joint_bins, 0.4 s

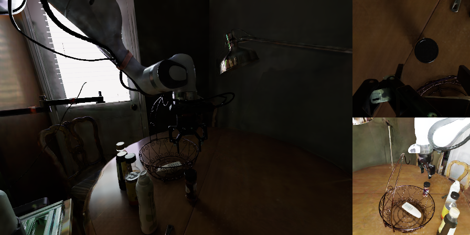R joints 3 6 -1 -124 -13 125 -50, 524 -20 197, -10 -19 -98, -87 50 -1, 76. Camera 233 -406 466, 51 82 -27, 84 -54 -5

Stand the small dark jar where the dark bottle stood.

128 128 128 128 128 128 128 216
